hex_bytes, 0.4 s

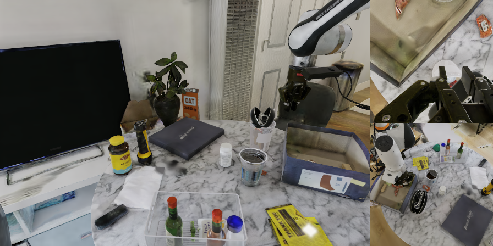R 412 355 803, -4 100 -1, -95 -4 -30, 28. Camera 606, -1 45 89, 100 3 0

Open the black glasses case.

52CA247328077FCD39B06
